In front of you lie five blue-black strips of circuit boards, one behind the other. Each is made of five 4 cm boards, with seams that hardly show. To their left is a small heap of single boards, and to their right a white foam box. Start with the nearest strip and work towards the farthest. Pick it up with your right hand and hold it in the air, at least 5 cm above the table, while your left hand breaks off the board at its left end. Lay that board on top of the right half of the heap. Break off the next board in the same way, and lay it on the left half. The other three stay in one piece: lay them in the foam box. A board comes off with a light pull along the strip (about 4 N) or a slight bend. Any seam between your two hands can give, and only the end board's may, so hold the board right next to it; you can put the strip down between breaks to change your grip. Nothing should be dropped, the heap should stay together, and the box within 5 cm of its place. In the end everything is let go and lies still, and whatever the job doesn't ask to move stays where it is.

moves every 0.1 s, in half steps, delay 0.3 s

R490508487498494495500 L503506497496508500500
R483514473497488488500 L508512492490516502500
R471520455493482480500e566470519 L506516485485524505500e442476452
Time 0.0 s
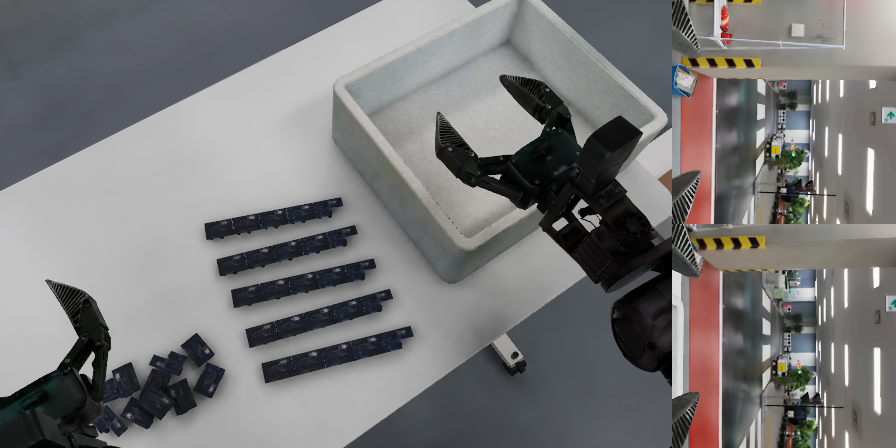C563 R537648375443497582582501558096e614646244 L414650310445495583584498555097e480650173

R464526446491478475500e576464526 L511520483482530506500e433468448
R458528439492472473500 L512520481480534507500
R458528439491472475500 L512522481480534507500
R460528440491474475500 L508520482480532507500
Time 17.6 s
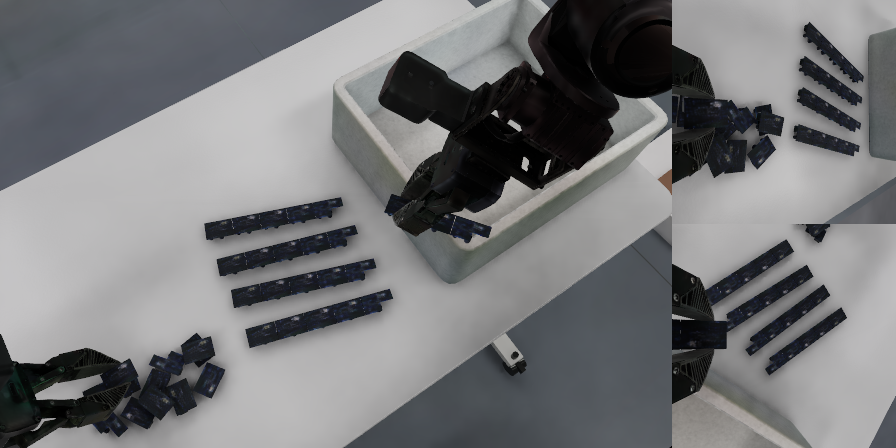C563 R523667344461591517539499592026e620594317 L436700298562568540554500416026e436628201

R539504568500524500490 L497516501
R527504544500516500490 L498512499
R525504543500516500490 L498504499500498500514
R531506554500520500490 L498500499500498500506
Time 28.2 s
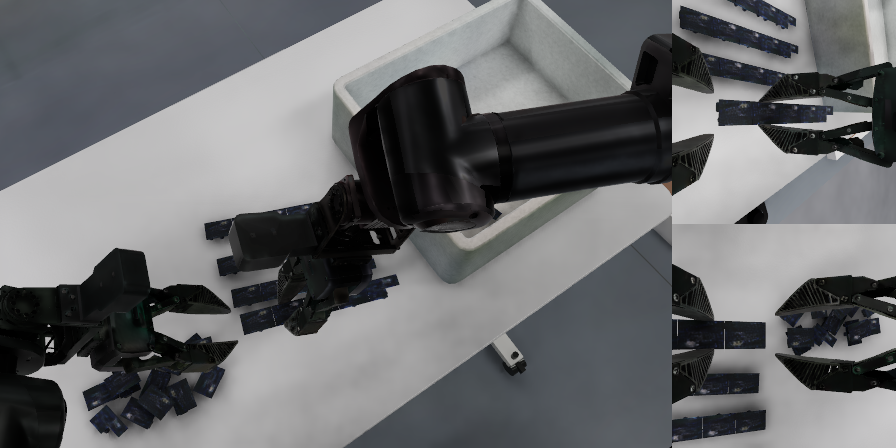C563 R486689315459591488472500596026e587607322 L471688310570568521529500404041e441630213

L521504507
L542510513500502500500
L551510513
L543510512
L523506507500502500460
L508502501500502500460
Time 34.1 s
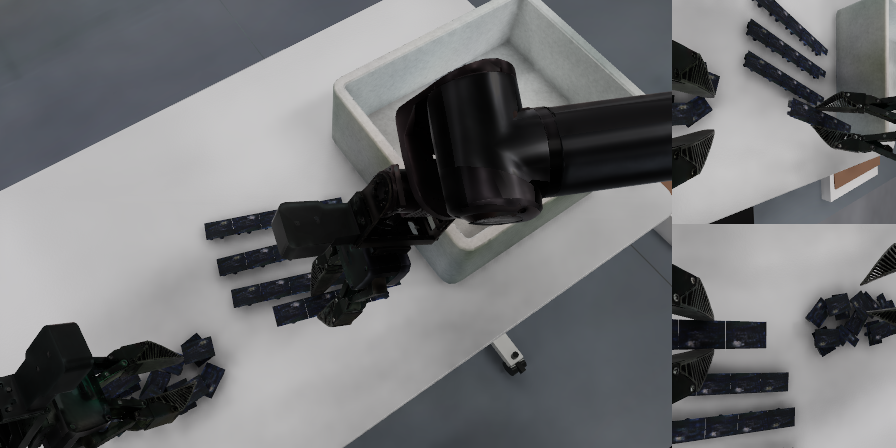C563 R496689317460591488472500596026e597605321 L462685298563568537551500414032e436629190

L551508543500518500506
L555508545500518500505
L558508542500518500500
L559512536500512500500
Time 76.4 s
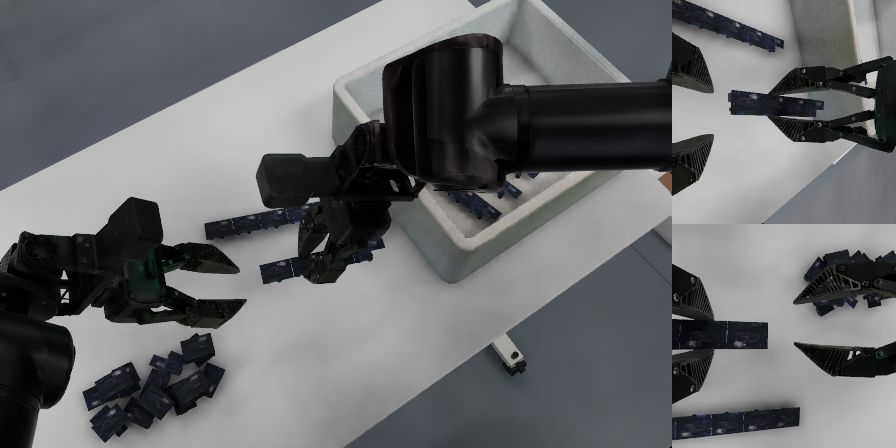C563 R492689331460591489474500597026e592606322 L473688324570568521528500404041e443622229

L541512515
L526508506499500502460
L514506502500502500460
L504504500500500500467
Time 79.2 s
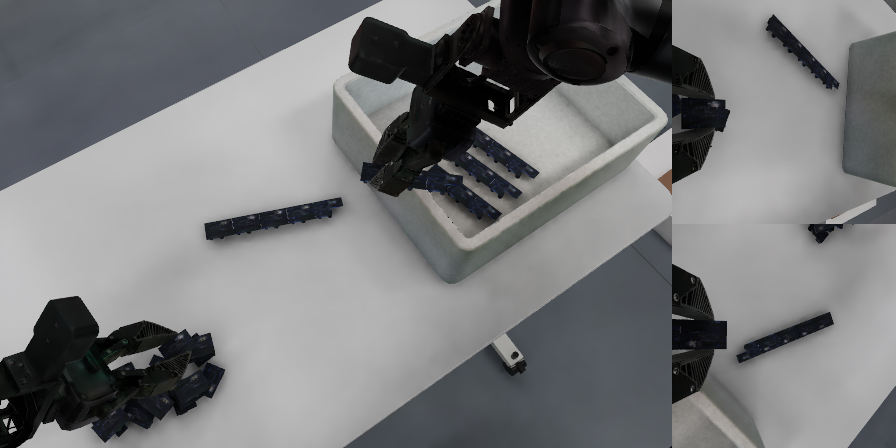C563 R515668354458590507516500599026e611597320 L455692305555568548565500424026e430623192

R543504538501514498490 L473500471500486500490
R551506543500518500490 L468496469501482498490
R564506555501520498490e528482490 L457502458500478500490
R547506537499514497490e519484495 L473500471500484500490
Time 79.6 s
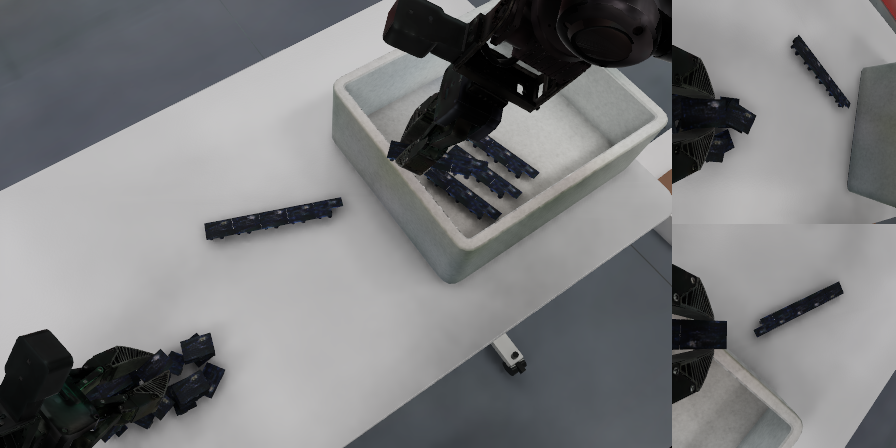C563 R524668362459591511526500597026e616595319 L448692299549568555575500433026e429620182

R546504539501514498490 L476504470500486500490
R550504545500516500490 L469504470500482500490
R565506556501520498490 L461510460499480502490
R545506538501514498490 L474506474500486500490
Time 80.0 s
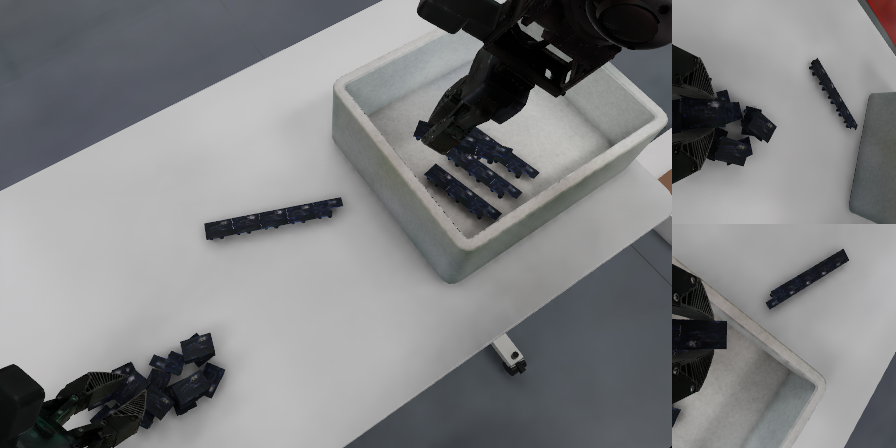C563 R532669370460590515536500593026e619593318 L441693293541568561583500444027e429617174

R545506536499514497490 L487514484500492500490
R553506544499518497490 L492520492
R565504556501522498490 L488528488500496500490
R545502538500514500490 L492520492
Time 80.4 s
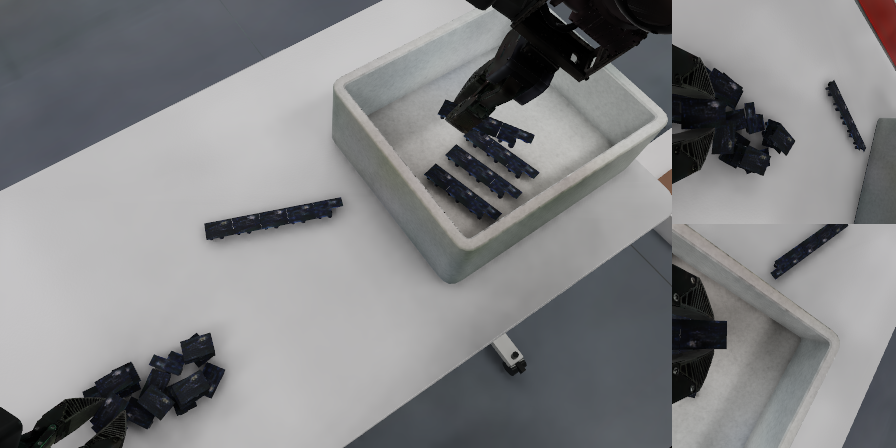C563 R541669378462591519545501589026e622592316 L436695287534568565588500453027e429614169

R545506536500514500490 L500516496
R552506546501516498490 L502514501
R566506554499520497490 L502516501
R544504536501514498490 L502512501
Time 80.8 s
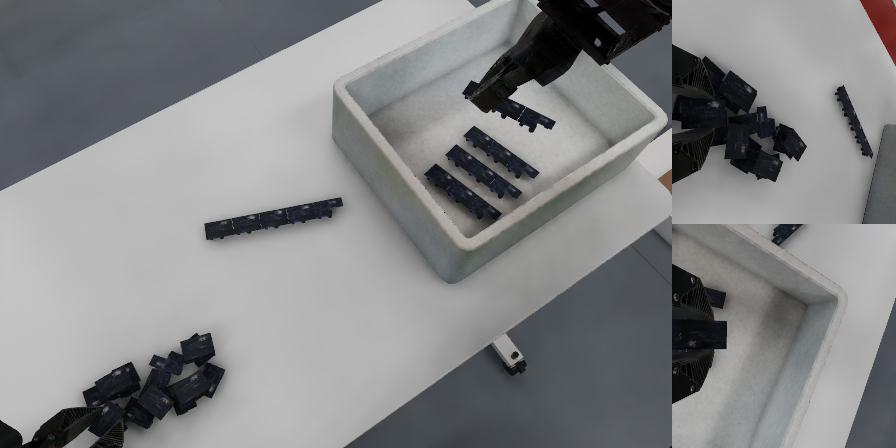C563 R552670388464590524556500583026e623591316 L434699286533568565589501454027e430615168

R537524531501512498490 L502504501498500499514
R539542532498512499490 L502502501500500500506
R550556536498516499490 L502502501500500500505
R533566520498510499490
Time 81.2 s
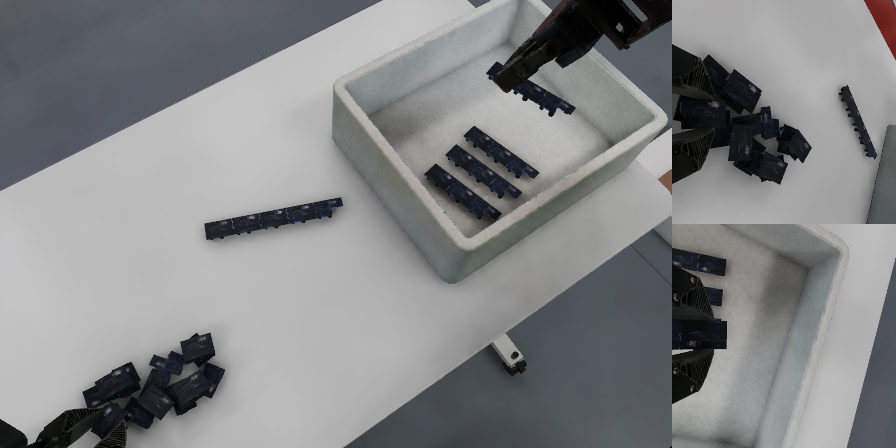C563 R559671395467590527563500578026e623592316 L434701286533568565589500455027e430616169

R519578506
R509584495
R509560495
R509560495 L500484500
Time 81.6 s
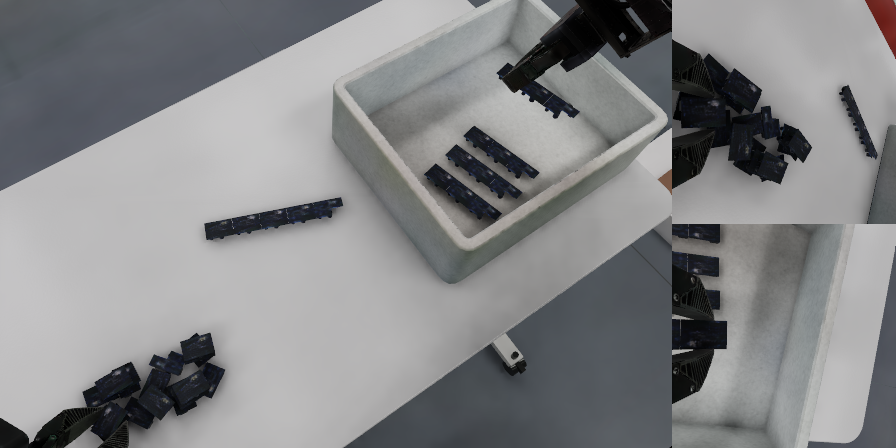C563 R564682401468590529568500573026e621595316 L434701286533568565589500455032e430616169

R507564499 L500472500
R508566492 L497468503
R509546495e489528495 L495462502
R508530497e492522494 L497458503
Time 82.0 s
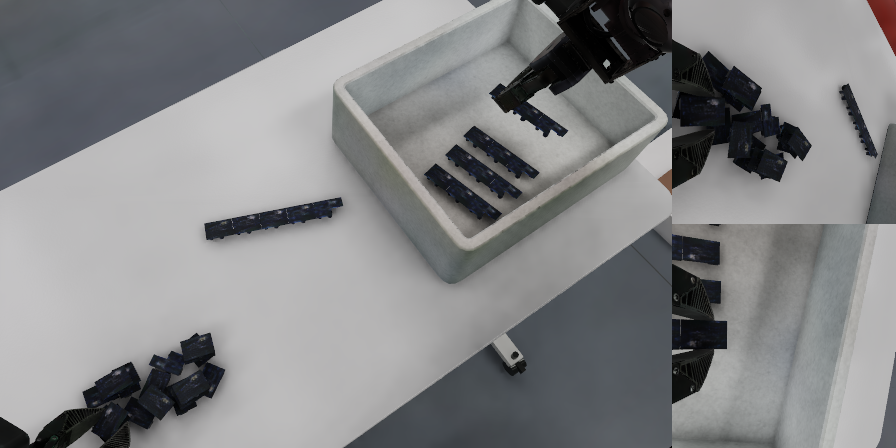C563 R564695401468590529568501573026e618601316 L435699285533569565589500455032e429615168

R504524495 L495458502e496486490
R505520498 L497466503
R505514498 L497478501
R507508499501502498514 L500482500
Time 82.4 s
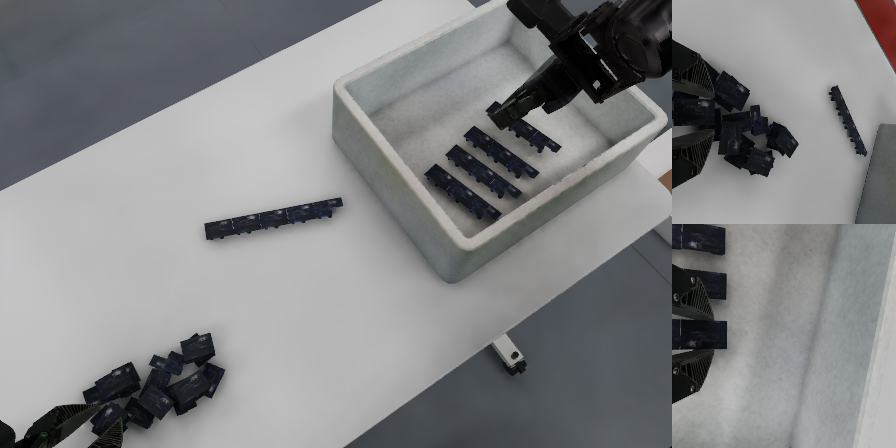C563 R565700400468590529568501573026e616604316 L434692286533569565589500455032e428612167

R507506499501500498513 L500482500
R503504497499500497511 L497480501
R507504499499500497505 L497480501
R504504500 L497480501
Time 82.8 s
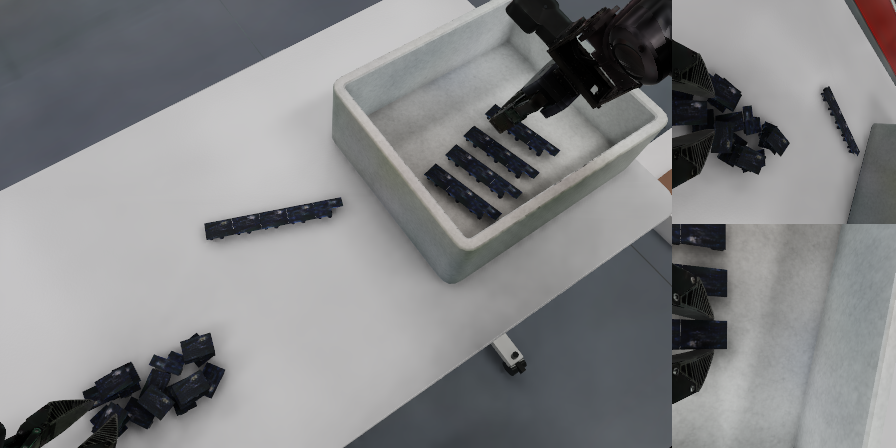C563 R565702400468590529568500573033e615605316 L435689286533568565589500455032e428611166

R504504500 L497482501
L497488503
L497492503
L497496501
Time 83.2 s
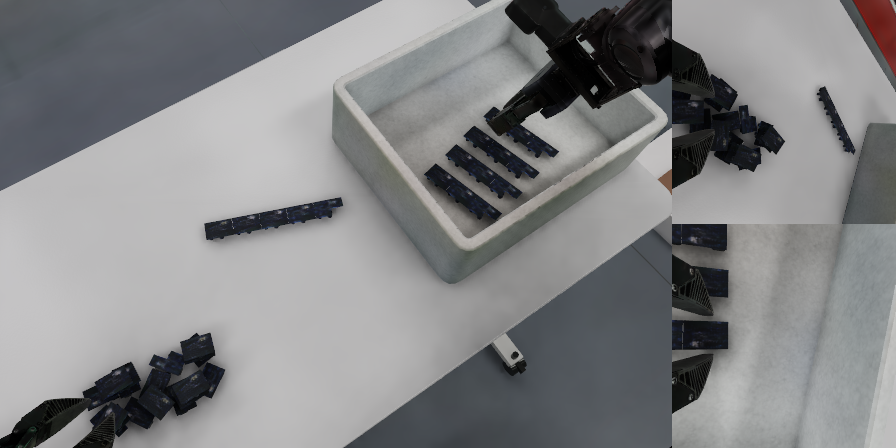C563 R565702400469591529568500573037e615605316 L435686286533569565589500455032e427609165

L497496501
L497496501
L497496501
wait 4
R500484500 L507500505500504500500
R500470500 L511500511500506500500
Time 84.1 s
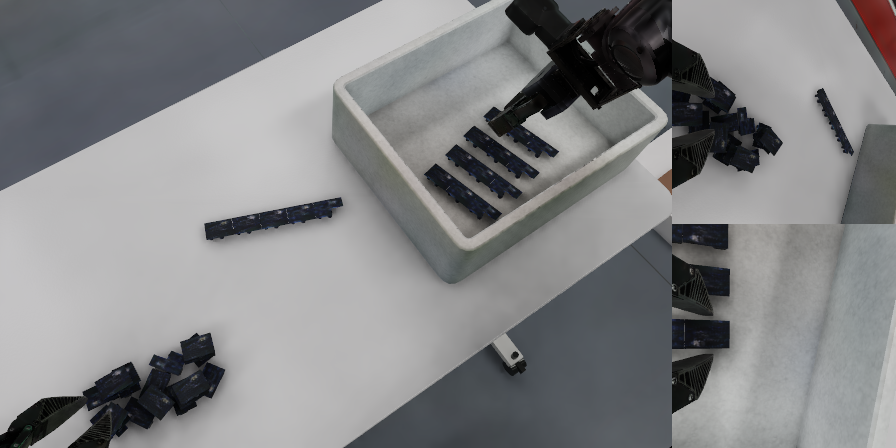C563 R565702400469591529568500573037e616604316 L434685286533568565589500455032e427609166

R498442506 L516502518501510498500
R498426506 L520506519501512498500
R497438507 L513504514500508500500
R494438504 L513504514500508500500
R492432499 L516504518498510499500
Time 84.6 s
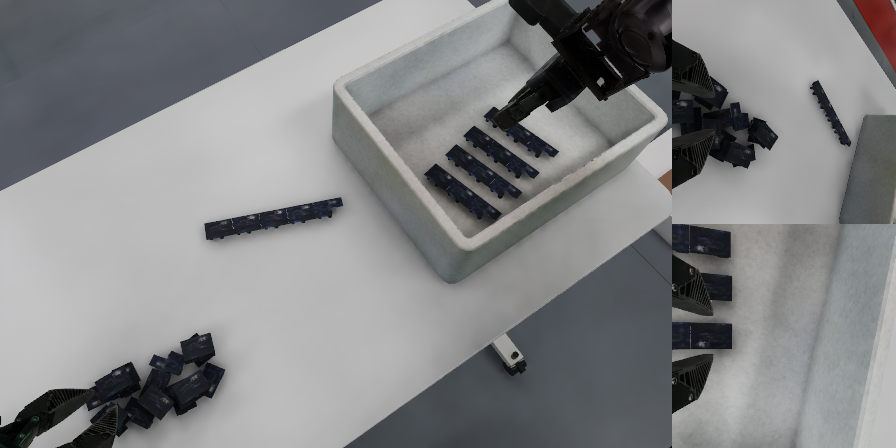C563 R566694400470591528568500573037e618602316 L437685289538568563586500449032e427611168

R490418504 L521504522498512499500
R492446503504498502500 L512502514500508500500
R476454494502492501500 L512504514500508500500
R461452484500488500500 L517506516500512500500
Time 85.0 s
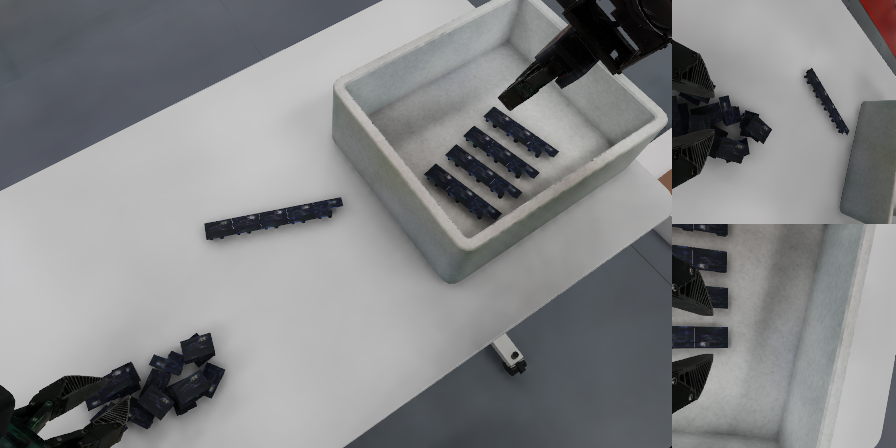C563 R565682399470591528568500573037e620597316 L440685292542568560582500443032e427614172

R450440485501486503500 L523504523500512500500
R440460477501484503500 L521504522500512500500
R433480474502482501500 L521504522500514500500
R427490467500480500500 L521504522500514500500
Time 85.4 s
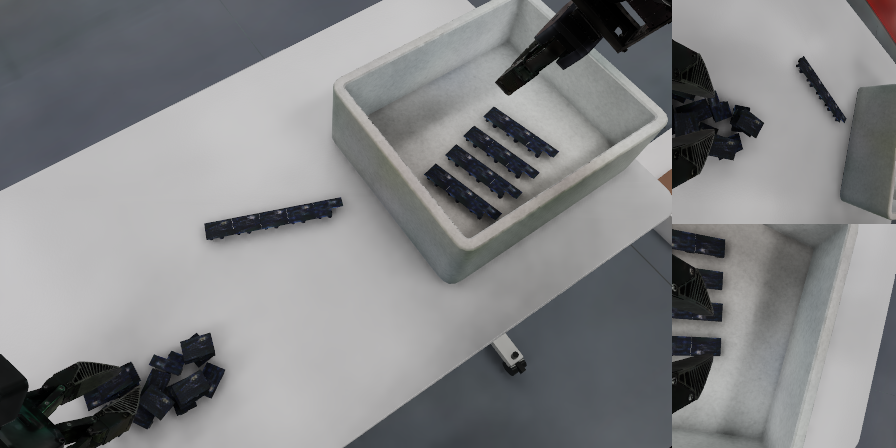C563 R559672397468591526563500577037e620594317 L443685295546568557578500437032e428616177

R452492480500488500500 L513504514500506500500
R454496481502488501500 L513504514500506500500
R445500475502484501500 L517504516500512500500
R427500467500478500500 L521504522500514500500
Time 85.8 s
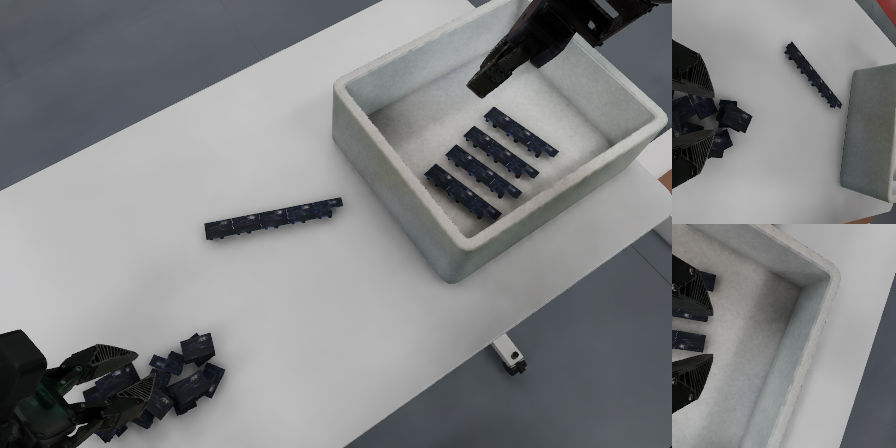C563 R547670392465591522555501584037e616594319 L447686298550568553572500431032e428619183

R452498480500486500500 L511504515500508500500
R452498480502488501500 L513504514498508499505
R444500474502484501500 L517504516498510499505
R426500464499480502500 L523502523500512500500
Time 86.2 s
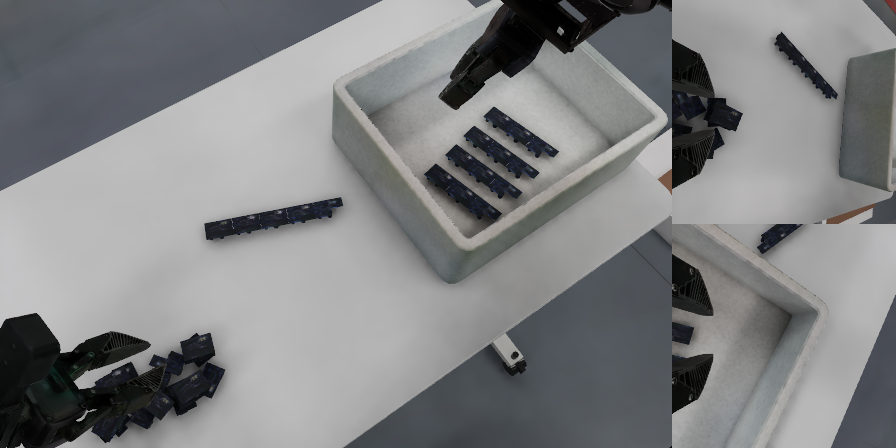C563 R537670387463591519545500589037e612595320 L450686302554568549567501426032e429620188

R453498478499486502500 L512504514500508500500
R454498481500486500500 L513504514500508500500
R445500477503484499500 L517506516500512500500
R425500466500480500500 L524504521500514500500
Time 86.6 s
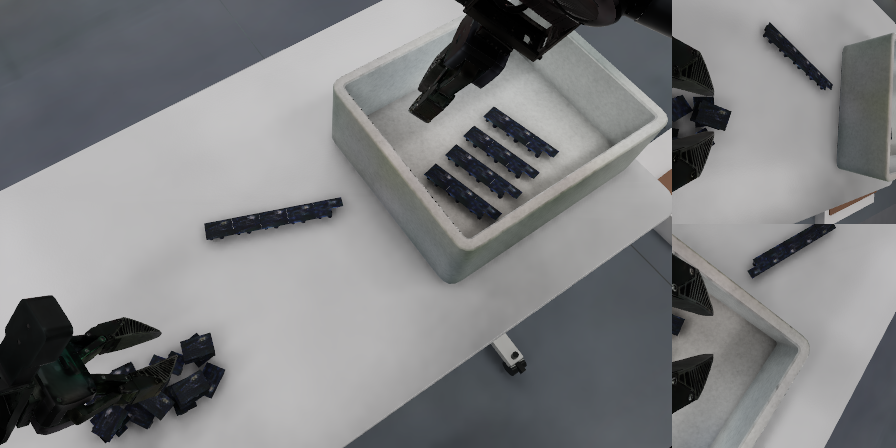C563 R526670382460591514536501593037e607596322 L453686305558568545562500421036e430622193

R455498479500488500500 L512504514500508500500
R453498482501488503500 L513504514500508500500
R445502477500484500500 L517506516497510501500
R428504465500480500500 L524504521500512500500
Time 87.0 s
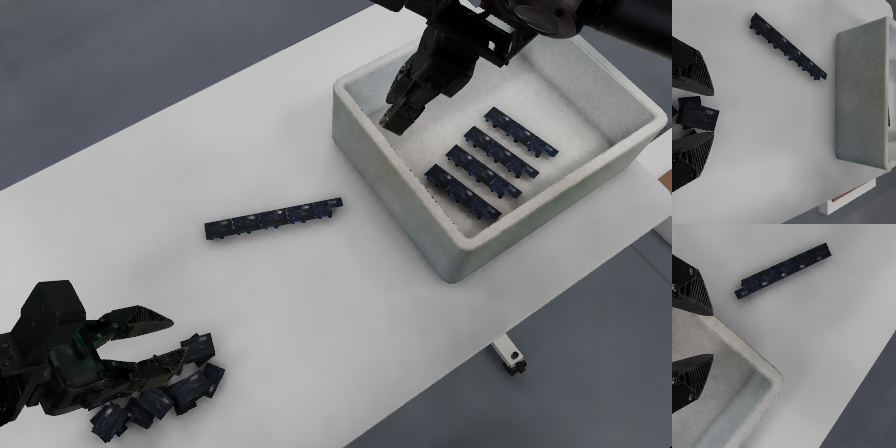C563 R516670377460591511526500597037e601596324 L456686308561568541556500417036e431622199

R456500481502488501500 L513502514500508500500
R459508483500488500500 L512506514500508500500
R448514478500486500500 L516504518500512500500
R430520466499482502500 L522504520498514499500
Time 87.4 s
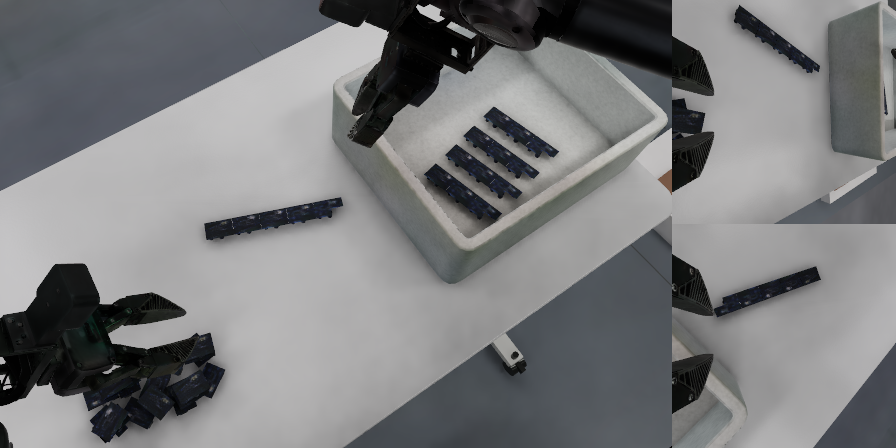C563 R505671372459591506515500599037e594597325 L459686311564568537550500413036e432623204

R458512480500488500500 L512504514499508502500
R463520484500490500500 L512504514499508502500
R453530482502488501500 L517506516500510500500
R442540469500484500500 L523504523500512500500
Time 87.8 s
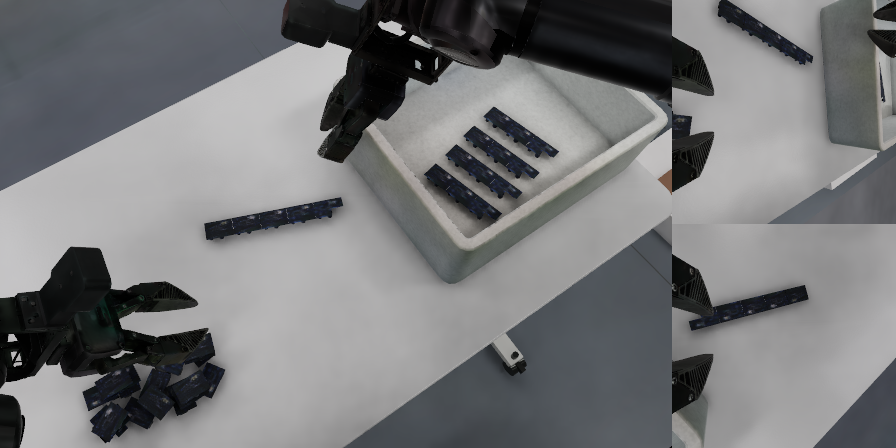C563 R495674367458591502506501600037e587598325 L462687314566568532543500410036e434623211

R465528479498490499500 L512504512497508501500
R469532485498490499500 L512502514500508500505
R461542486500488500500 L515504517500510500505
R451552473500486500500e451530483 L522506520500514500500
